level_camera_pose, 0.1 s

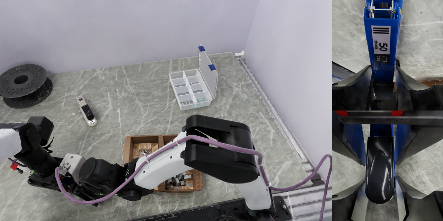R -240 692 252, -79 58 21, 25 0 97, 38. L -278 670 259, 17 98 -6, 25 2 97, 37. Camera 711, 0 77 63, 100 0 0
R440673313421558521525500597038 L431668315517598494525502597037

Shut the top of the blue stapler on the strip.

R440673313421558521525500597031 L431667315517598494526501597025
